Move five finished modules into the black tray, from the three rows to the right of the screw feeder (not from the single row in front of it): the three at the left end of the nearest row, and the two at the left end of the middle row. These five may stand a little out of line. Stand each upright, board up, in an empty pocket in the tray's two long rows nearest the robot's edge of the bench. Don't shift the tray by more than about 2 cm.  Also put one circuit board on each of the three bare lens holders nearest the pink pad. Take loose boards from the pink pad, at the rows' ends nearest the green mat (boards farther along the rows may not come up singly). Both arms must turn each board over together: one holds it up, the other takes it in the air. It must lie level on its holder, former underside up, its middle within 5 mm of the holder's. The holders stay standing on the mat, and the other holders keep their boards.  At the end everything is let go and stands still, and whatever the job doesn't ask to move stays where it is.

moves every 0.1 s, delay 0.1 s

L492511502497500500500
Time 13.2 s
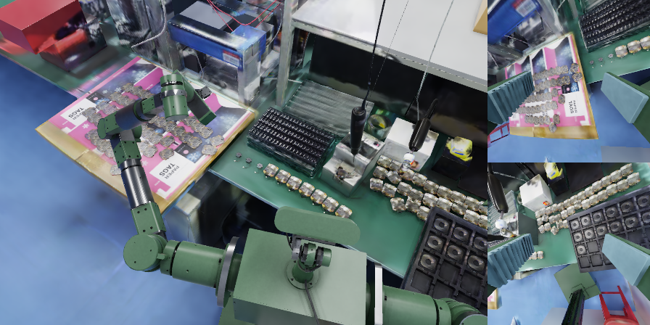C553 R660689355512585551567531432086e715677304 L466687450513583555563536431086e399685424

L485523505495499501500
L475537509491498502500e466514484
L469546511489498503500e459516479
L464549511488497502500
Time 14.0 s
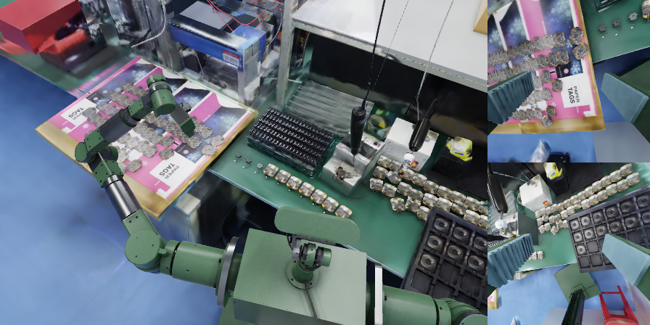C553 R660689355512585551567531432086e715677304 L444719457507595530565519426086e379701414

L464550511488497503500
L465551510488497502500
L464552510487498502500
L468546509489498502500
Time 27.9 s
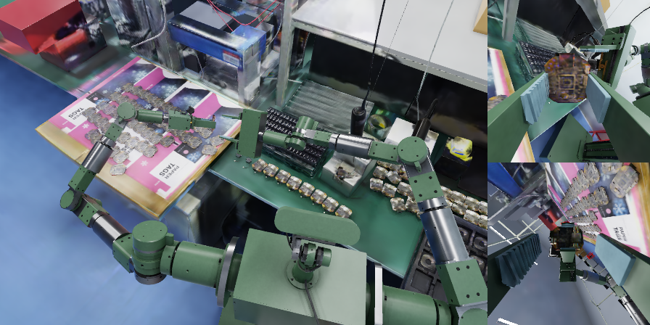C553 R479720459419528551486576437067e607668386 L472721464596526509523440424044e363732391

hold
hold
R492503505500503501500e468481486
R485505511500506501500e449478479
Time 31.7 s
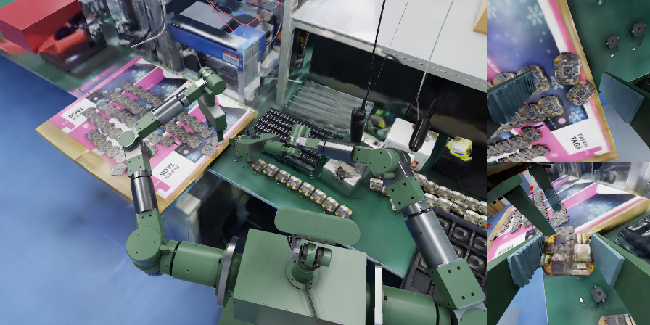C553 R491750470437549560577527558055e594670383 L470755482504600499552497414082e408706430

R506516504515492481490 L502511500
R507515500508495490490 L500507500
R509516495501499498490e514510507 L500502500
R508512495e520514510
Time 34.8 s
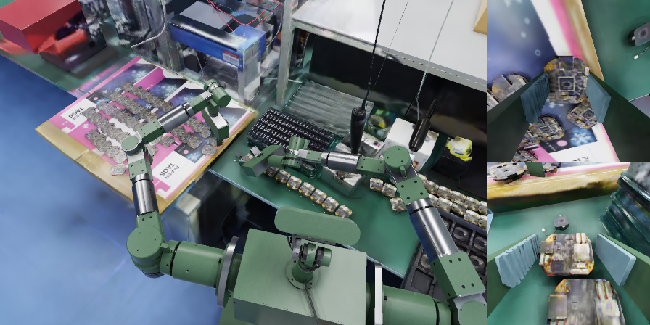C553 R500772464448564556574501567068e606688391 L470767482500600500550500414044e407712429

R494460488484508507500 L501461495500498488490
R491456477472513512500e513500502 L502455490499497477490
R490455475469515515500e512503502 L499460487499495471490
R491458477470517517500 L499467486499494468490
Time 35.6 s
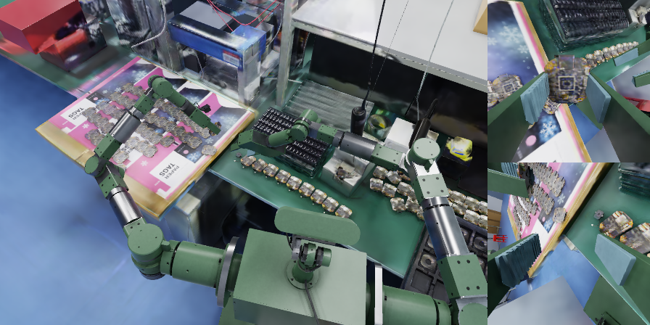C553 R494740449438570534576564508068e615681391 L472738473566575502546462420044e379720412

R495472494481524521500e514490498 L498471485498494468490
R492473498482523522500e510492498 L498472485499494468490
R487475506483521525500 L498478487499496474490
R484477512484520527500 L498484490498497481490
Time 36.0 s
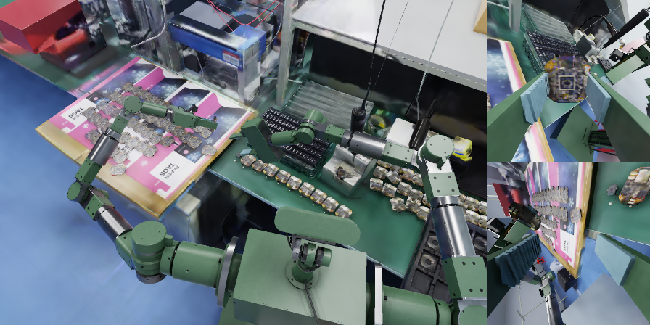C553 R491729447429558539546581463068e620677390 L472725466592538508529443423044e367731397

R479481519485517528500 L499492496499498490490
R476483525487515529500
R478489522490511524500
R482493517494507517500e485516503
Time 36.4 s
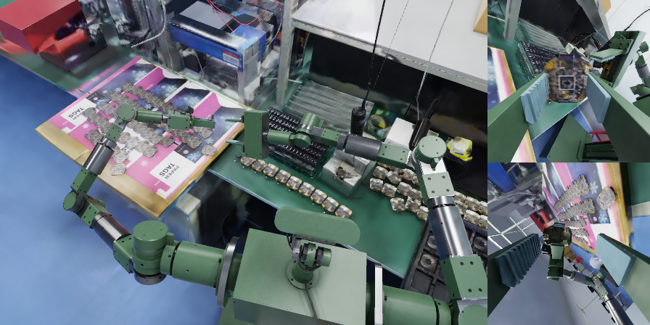C553 R482721456420536549499579439068e617678390 L471722465596526509523439424044e364735391

R490497509497504509500e493514503
R497500502
hold
hold
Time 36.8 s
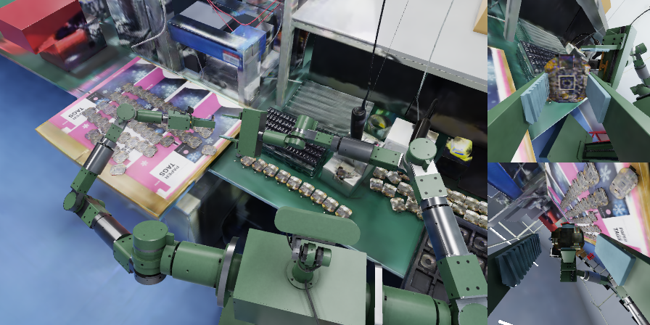C553 R479720460419529552486576436068e613681390 L471722465596526509523439424044e364735391

hold
R493503505499502501500
R485506510499505502500
R481508510499505502500e482535504
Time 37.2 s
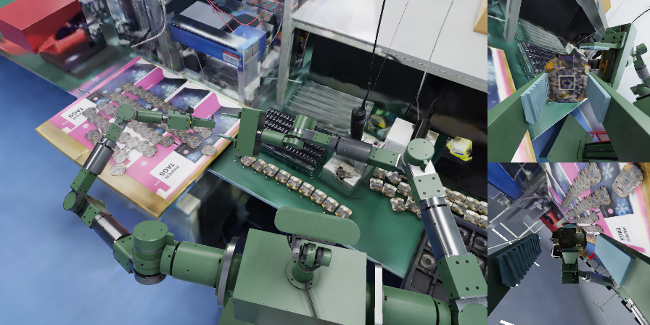C553 R477720461420528553484575436068e611683391 L471722465596526509523439424044e364735391

R481508510499504502500e483542504
R486508510498503502500
R489506509
R492502503500500501472e493513500
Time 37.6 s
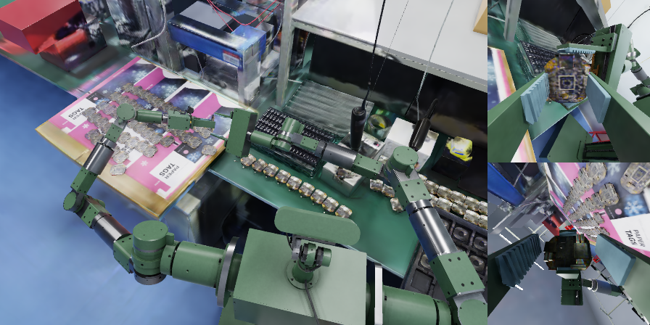C553 R471723466423527557479574436068e604694391 L471722465596526509523439424044e364735391

R497501500500500501472e499512501
R500501500500500500485
R500501500500500500485
R500500500500500500485
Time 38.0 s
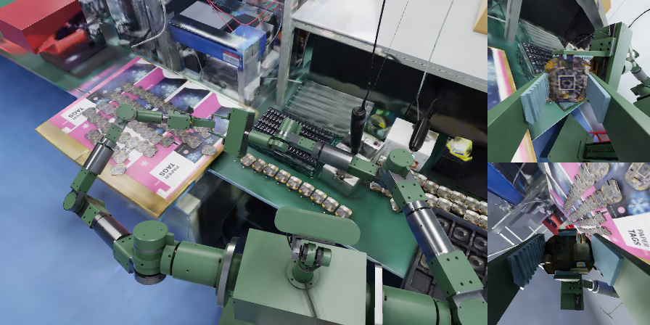C553 R469724466422527557478574436055e602697391 L471722465596526510524439424044e364735391

L500500500500500500518
L500500500500500500518
L500500500500500500508
hold
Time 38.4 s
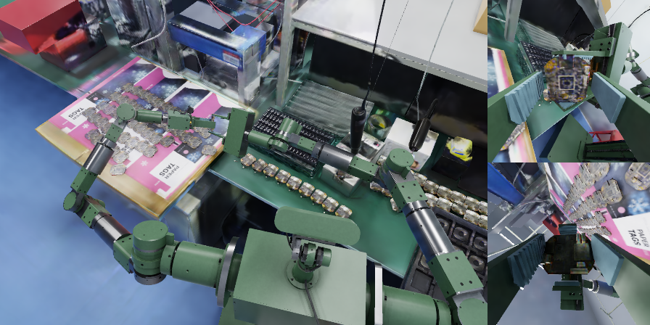C553 R469724466422527557478574436055e602697391 L471722465596526509524439424061e364735391

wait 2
L488497498500500500506
L475493497500500500506
R502502501505498495490e503511501 L464490497500500500510
R504504502511496490490e503509501 L459489497500500500508
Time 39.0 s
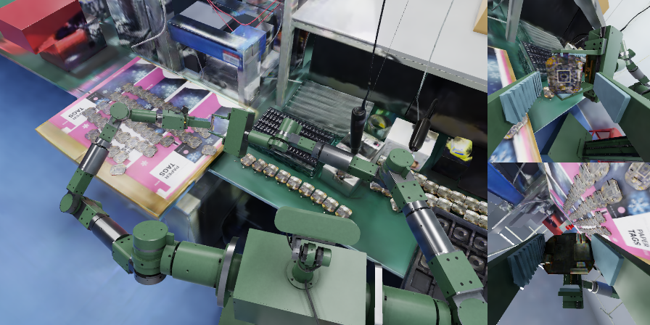C553 R469723466422527557480576438055e602697391 L465719463596525509523440424069e362734388

R507508504517494485490 L463490497500499500509
R509509505523492480490 L468492497500499500507
R509509506525491479490 L483496498
R509510506526491478490e503495500 L495498500
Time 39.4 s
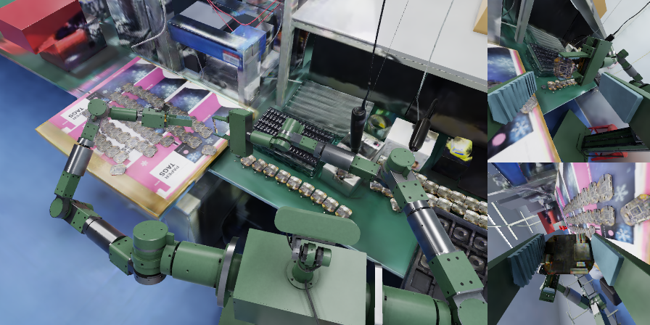C553 R472727467423530557507592461055e603696391 L450716462596525510524440424080e358731383

R510510505526491478490e503497500
R510510505526491478490
R509512506525491477490
R508513506525490476490
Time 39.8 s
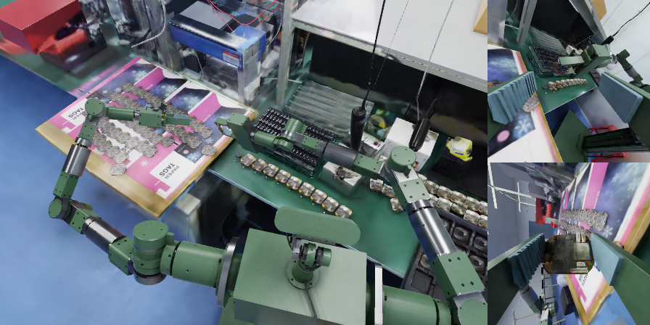C553 R476731470426533559542591502055e604693391 L449715463596525510524440424080e357731383

R507516506524490476490e498502500
R508519507523490475490e498507500
R507524508521490474490
R506526508519489473490
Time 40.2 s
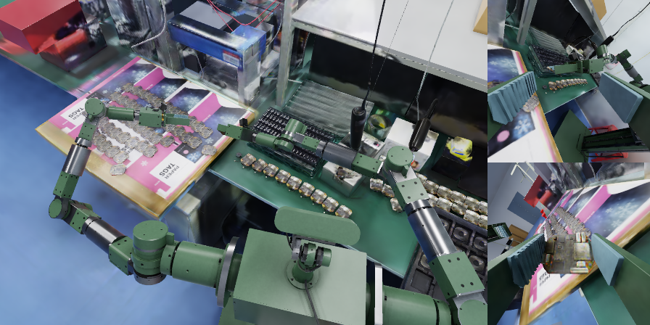C553 R480738473430538560568561540055e603692391 L449715463596525510524440424080e357731383

R504529508518489473490
R504531509517490473490
R503529507515491475490e483515497
R501524505512492478490e484516497
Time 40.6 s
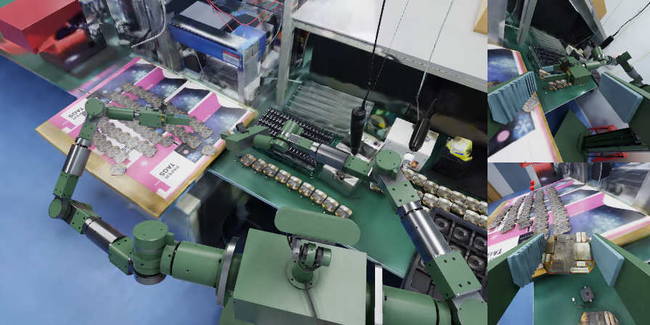C553 R482750477438549561576516563055e597695390 L449715463596525510524440424080e357731383

R505520500506496489490
R508517494
R509512496
R506508498
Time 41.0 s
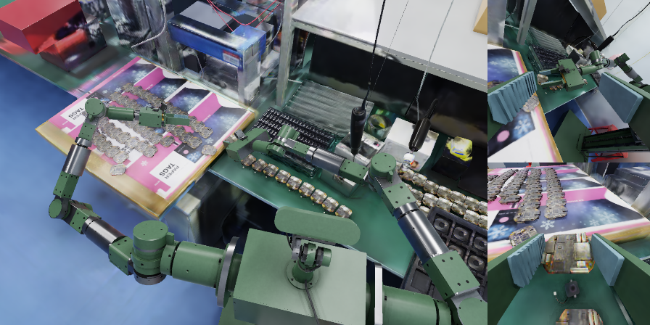C553 R484758477442553562573500568055e596699390 L449715463596525510524440424080e357731383

R503504498e506509502
R502503499e506511502
R501502500
hold
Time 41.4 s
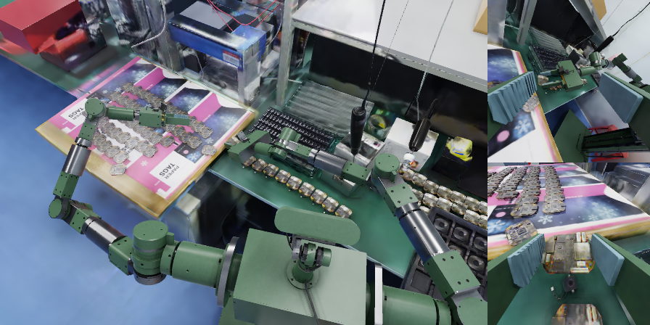C553 R485760476442553562573500568055e598701391 L449715463596525510524440424080e357731383

hold
hold
R503508496497500497490
R507515492494500494490
R509520491492500494490
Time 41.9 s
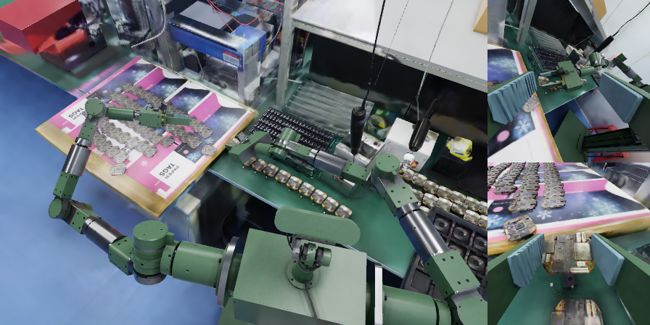C553 R487762475444556561573499568055e598702391 L449715463596525510524440424080e357731383

R510522491492501494490
R508518493495501496490
R505513496e507514501
R504508498e508515502
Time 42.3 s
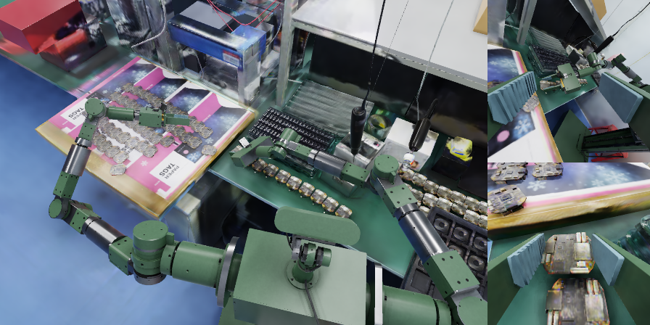C553 R490769472449565556574500567055e598704391 L449715463596525510524440424080e357731383

R503506499
R501503499500500500514
R501501500500500500513
R500500500500500500506
